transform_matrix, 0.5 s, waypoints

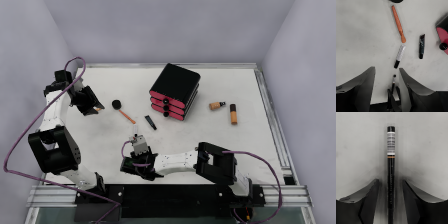R 148 124 18, 62 23 -75, 36 -93 1, 33. L 352 332 164, 42 -27 -87, 41 -79 45, 38. Camera -147 7 965, 51 0 -86, 0 -100 0
right matrix: 0.696 0.357 0.623 0.148 0.273 -0.934 0.229 0.124 0.664 0.010 -0.748 0.018; gripper: 0.033
left matrix: 0.809 0.413 0.418 0.352 0.544 -0.794 -0.270 0.332 0.221 0.446 -0.867 0.164; gripper: 0.038

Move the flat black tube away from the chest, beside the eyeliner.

right matrix: 0.701 0.403 0.589 0.193 0.324 -0.915 0.241 0.122 0.636 0.022 -0.772 0.066; gripper: 0.034
left matrix: 0.809 0.412 0.418 0.352 0.544 -0.795 -0.269 0.332 0.222 0.445 -0.868 0.164
